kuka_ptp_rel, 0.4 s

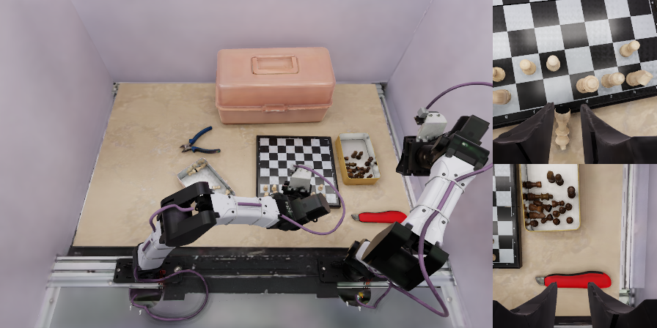R joints -39 71 75 -66 -21 -33, 234 -431 225, 56 0 -83, 0 -100 -1, 31. L joints -76 120 84 -20 -44 -54, 210 -149 61, 75 -22 -62, -19 -97 12, 27. Camera -162 13 956, 49 0 -87, -1 -100 0

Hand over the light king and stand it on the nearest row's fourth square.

R: GRIP(31.8)
L: PTP_REL {A1 0.04, A2 0.19, A3 0.15, A4 -0.04, A5 -0.11, A6 -0.36}
L: GRIP(26.3)
